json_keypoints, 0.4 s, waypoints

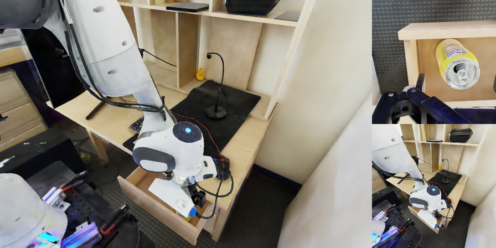R 345 -277 3, 3 4 -100, 1 100 4, 88. Camera 67 -469 631, 64 44 -63, 57 -82 1
{"arm": {"points": [341.1, -280.9, 122.6, 344.3, -330.7, 0.8, 345.5, -222.4, 4.8]}}

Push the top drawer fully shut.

{"arm": {"points": [259.1, -337.5, 123.8, 265.8, -355.6, -5.7, 271.2, -255.3, 22.7]}}
